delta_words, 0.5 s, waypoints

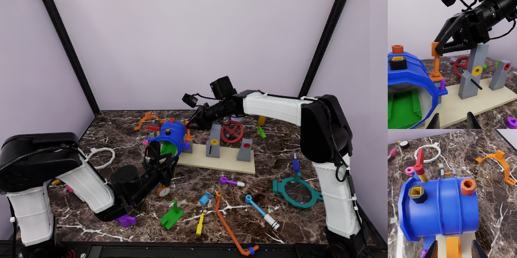R -27 465 585, -81 55 18, 25 5 97, 33. L -85 503 442, 58 0 81, 81 -13 -58, 30. Camera 634, -1 65 76, 100 2 0

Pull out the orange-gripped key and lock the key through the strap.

R right 1 tipaway 0 close 33 L right 0 tipaway 0 open 1
